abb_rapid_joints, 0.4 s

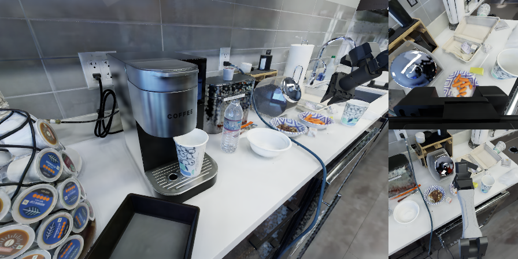R joints -25 133 139 -48 8 27, 537 -248 131, 62 -43 -66, -72 -65 -26, 27. Camera 279 623 380, 72 -49 -49, -56 -83 2
MoveAbsJ [-24.6,132.6,139.1,-48.2,7.5,26.6], vmax, fine, tool0;
g_MoveTo 27.2;

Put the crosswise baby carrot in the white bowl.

MoveAbsJ [-25.7,136.5,140.2,-47.3,8.3,28.6], vmax, fine, tool0;
g_MoveTo 27.0;
